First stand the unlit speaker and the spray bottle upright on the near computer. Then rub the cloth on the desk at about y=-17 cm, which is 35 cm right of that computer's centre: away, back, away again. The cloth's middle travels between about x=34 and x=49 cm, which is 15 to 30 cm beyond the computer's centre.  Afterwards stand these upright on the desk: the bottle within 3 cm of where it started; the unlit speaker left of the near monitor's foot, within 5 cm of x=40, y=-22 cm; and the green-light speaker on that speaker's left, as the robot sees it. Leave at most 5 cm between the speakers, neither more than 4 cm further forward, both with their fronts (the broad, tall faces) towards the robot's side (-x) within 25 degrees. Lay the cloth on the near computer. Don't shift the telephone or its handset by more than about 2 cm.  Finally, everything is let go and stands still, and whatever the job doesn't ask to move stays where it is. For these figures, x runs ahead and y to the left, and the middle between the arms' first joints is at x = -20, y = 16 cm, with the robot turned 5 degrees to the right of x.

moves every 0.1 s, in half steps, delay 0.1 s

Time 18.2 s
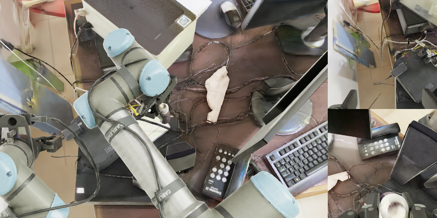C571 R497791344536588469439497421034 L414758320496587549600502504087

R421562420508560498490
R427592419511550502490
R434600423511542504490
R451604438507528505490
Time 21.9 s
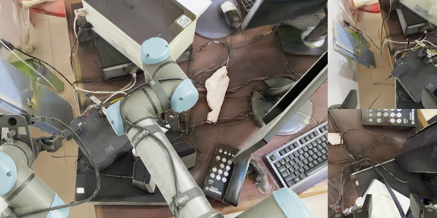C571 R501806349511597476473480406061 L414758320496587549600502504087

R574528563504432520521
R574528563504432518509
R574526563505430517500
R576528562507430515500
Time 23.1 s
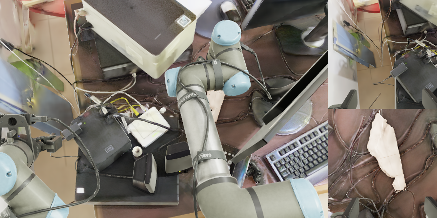C571 R541822383502600497588497452088 L414758320496587549600502504087

R542546537505460503500
R525554522502478502500
R514558511500488500500
R504540501
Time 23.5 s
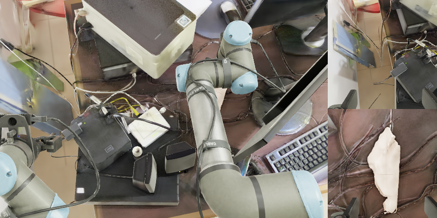C571 R547830389500600500596500473088 L414758320496587549600502504087

R504520499
hold
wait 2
R500520500
R500538498
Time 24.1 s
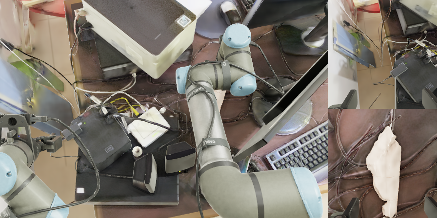C571 R548834390500600500597500474088 L414758320496587549600502504087

R500562498
R499572496
R500584498
R500588498
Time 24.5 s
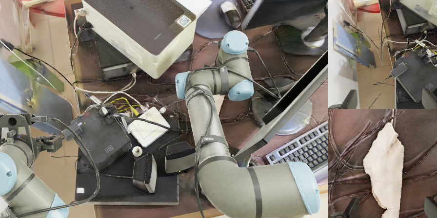C571 R548844389500600500597500474088 L414758320496587549600502504087

R500586500
R500578500
R500564500
R500554498
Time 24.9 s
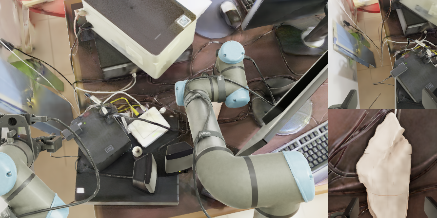C571 R548859389500600500597500474088 L414758320496587549600502504087

R500538498
R500528500
R498512500
R500506500
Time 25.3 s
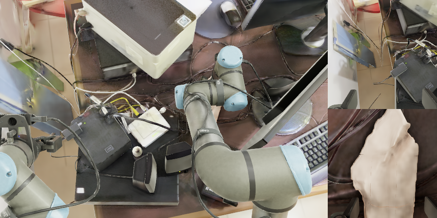C571 R548866389500600500597500474088 L414758320496587549600502504087

hold
hold
hold
R500500500500500500460
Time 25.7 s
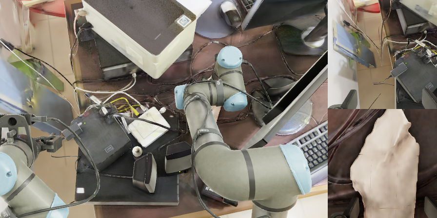C571 R548866389500600500597500474088 L414758320496587549600502504087

R500500500500500500460
R500500500500500500460
R500500500500500500460
R500500500500500500460
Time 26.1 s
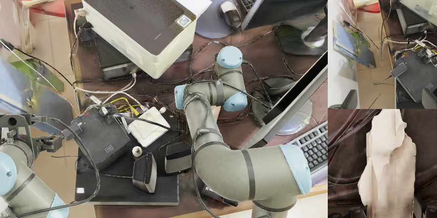C571 R548866389500600500597500474055 L414758320496587549600502504087

R500498498500500500460
R500498498500500500460
R499500496500500500460
R499500496500500500460
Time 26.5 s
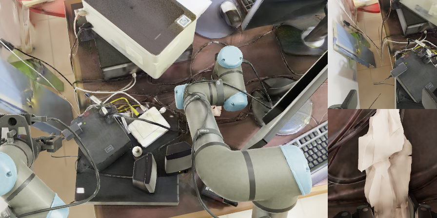C571 R548865389500600500597500474044 L414758320496587549600502504087

R500500498500500500460
hold
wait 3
R503490504498498500490
R508480511496496501490
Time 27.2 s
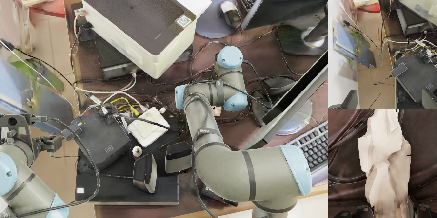C571 R548865389500600500597500474043 L414758320496587549600502504087

R512468508488488502490
R515464501484482501460
R513468483476472503460
R511472471474468503460
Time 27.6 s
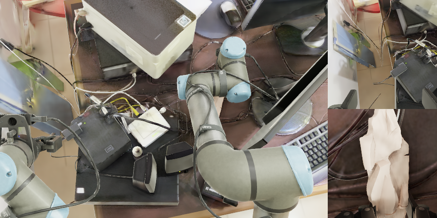C571 R550860390500600493598499482040 L414758320496587549600502504087

R509480455470464504460
R508484449470464502490
R508496437472468502466
R505504432474470501474
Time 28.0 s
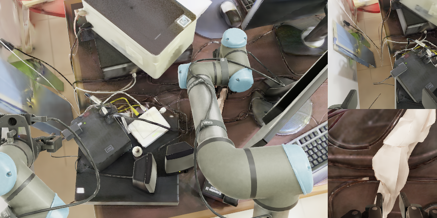C571 R552856382502597475600500504022 L414758320496587549600502504087

R502518436484482501482
R502522449494492501491
R500526469500500500492
R500524480498500500492
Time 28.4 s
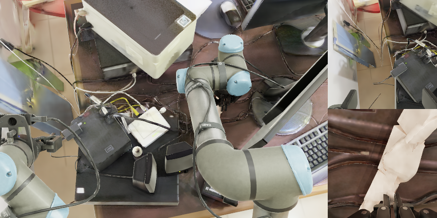C571 R552859372504594467599501515009 L414758320496587549600502504087

R498516492
R500500500500500500492
R500500500
hold
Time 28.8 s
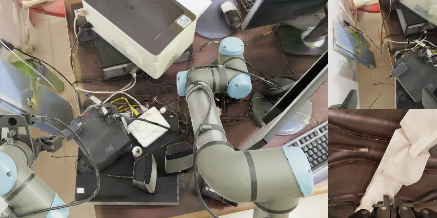C571 R553860371504594467599501515009 L414758320496587549600502504087

R500498500
hold
hold
hold
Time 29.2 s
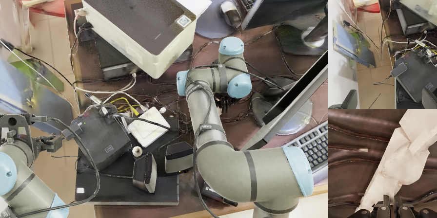C571 R553859371504594467599501515009 L414758320496587549600502504087

R500498500500500500540
R500498500500500500540
R500496500500500500540
R500496500500500500529
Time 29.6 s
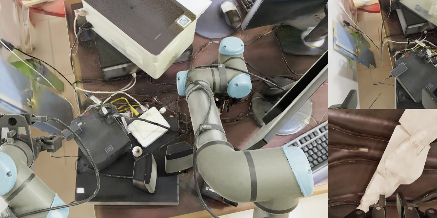C571 R553859371504594467599501515025 L414758320496587549600502504087

R500494500500500500517
R500494500502500500505
R500472502
R500450502
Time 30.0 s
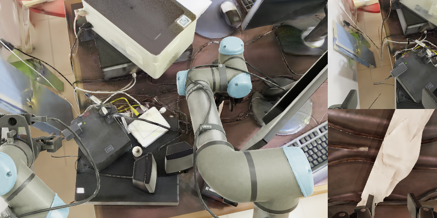C571 R553859371504594467599501515048 L414758320496587549600502504087

R498416502
R498400502
R497400505506506499500
R498414509510512498500
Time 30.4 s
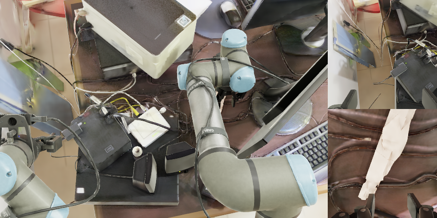C571 R553845371504594467599500514048 L414758320496587549600502504087

R495434515518522496500
R494444522524530495500
R493460526532540496500
R491466528534544497500
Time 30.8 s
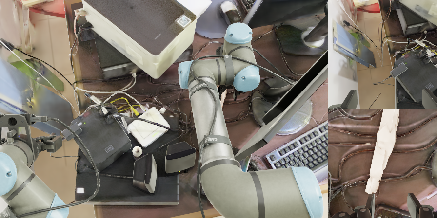C571 R552833374503597478600497500048 L414758320496587549600502504087

R491480526532542498539
R492490522526536499539
R495512515518526500539
R496524511513518502528
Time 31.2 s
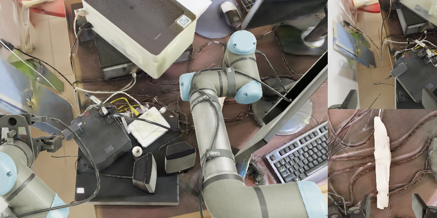C571 R551831379501600496597498474066 L414758320496587549600502504087

R497540505507508503515
R498550502
R500538500
R500518500
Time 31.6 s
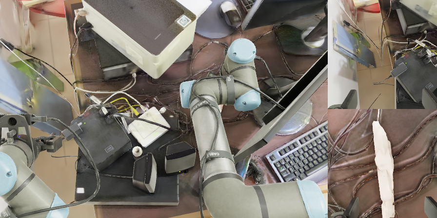C571 R550837380499600500595501469087 L414758320496587549600502504087

hold
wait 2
R498520502500496500500
R495538505500492498500
R495564507500488498500
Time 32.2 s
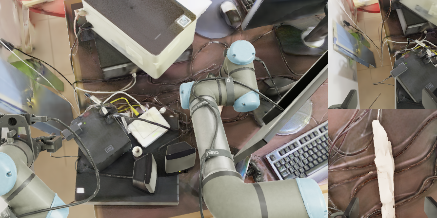C571 R550840380499600500595501470087 L414758320496587549600502504087

R495574507500490498500
R499580504500494500500
R498578500
R500566500
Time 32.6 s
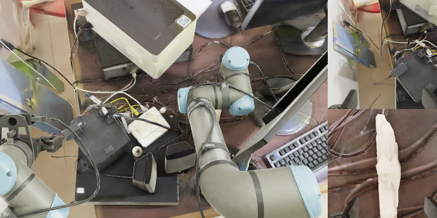C571 R550853381500600500597500475087 L414758320496587549600502504087

R500558500
R500538500
R500530498
R500512500
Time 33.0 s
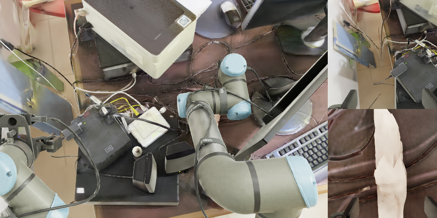C571 R550863381500600500597500475087 L414758320496587549600502504087

R498506500
hold
hold
R500500500500500500460
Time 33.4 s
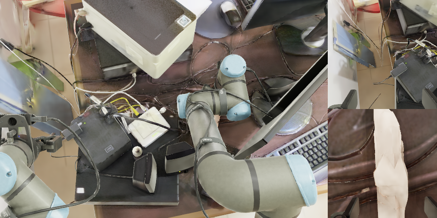C571 R550864381500600500597500475087 L414758320496587549600502504087

R500500500500500500460
R500500500500500500460
R500500500500500500460
R500500500500500500460
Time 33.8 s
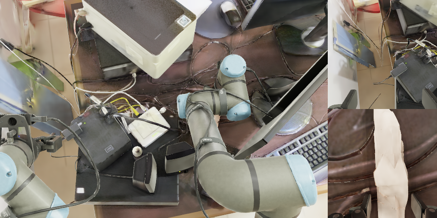C571 R549864381500600500597500475053 L414758320496587549600502504087

R500500500500500500460
R500500500500500500461
R500500500500500500473
R500500500500500500473
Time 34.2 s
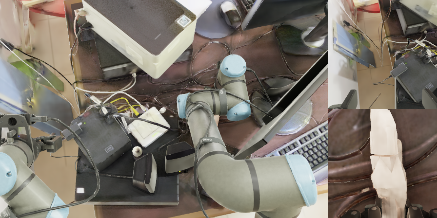C571 R549864381500600500597500475027 L414758320496587549600502504087

R500500500500500500473
hold
hold
hold
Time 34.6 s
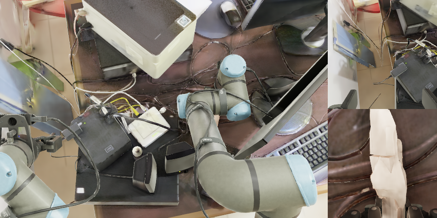C571 R549864381500600500597500475027 L414758320496587549600502504087

hold
R502486500
R502474498
R505460493502488500490
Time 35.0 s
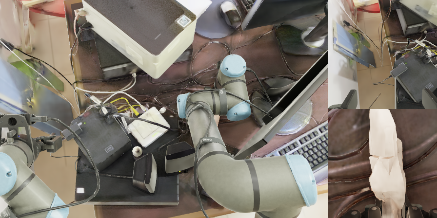C571 R550863381500600499597500475027 L414758320496587549600502504087

R506458489502478500490
R509466482496468501490
R508474478490466500490
R508482478482464500490
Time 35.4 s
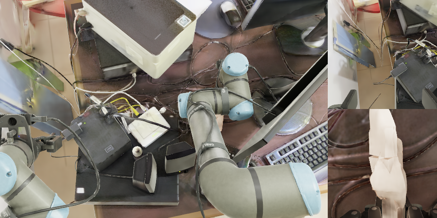C571 R550857378500600498599500489027 L414758320496587549600502504087

R506486478475464499490
R506494478469470500490
R506504476467476500490
R504510479469486500490
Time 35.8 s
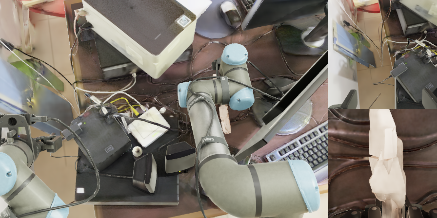C571 R552855374502598482599500510027 L414758320496587549600502504087

R504514481473492499490
R503516485482498500490
R504518489489500498490
R503512495
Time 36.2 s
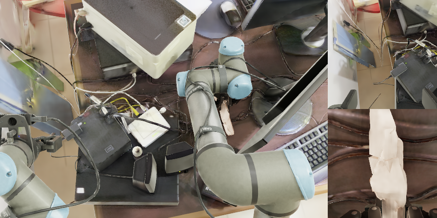C571 R552858370504594467599501515027 L414758320496587549600502504087

R502506498
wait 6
R500502500
R500504500
R500506500
R500506500
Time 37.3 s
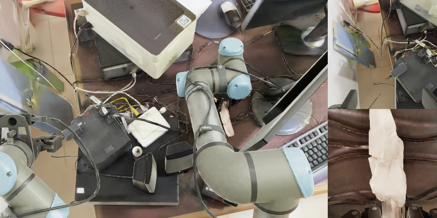C571 R552859370504594467599501515027 L414758320496587549600502504087

R500506500
R500506500
R500506500
R500504500
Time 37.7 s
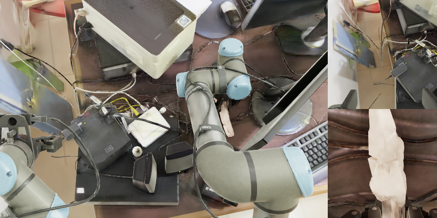C571 R552860370504594467599501515027 L414758320496587549600502504087

R500504500
R500506500
R500506500
R500506500
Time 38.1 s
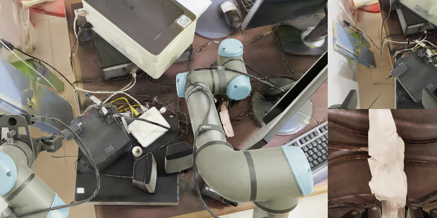C571 R552861370504594467599501515027 L414758320496587549600502504087

R500506500
R500506500
R500506500
R500504500
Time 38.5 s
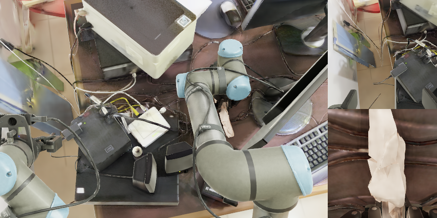C571 R552862370504594467599501515027 L414758320496587549600502504087

R500506500
R500506500
R500506500
R500504500
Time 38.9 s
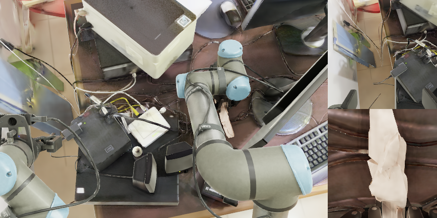C571 R552863370504594467599501515027 L414758320496587549600502504087

R500506500
R500506500
R500500500
R500500500
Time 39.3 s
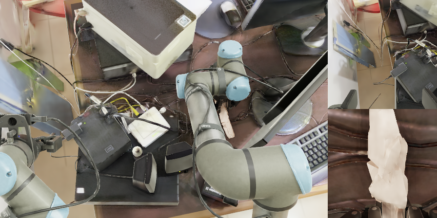C571 R552864370504594467599501515027 L414758320496587549600502504087

hold
hold
hold
hold
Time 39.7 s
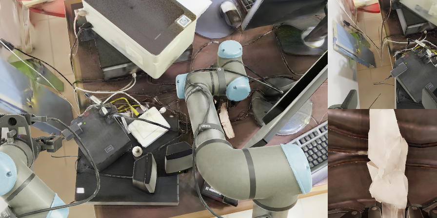C571 R552864370504594466599501515027 L414758320496587549600502504087

hold
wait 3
R500500508502500502490
R498500519507500503490
R498502529511500502490
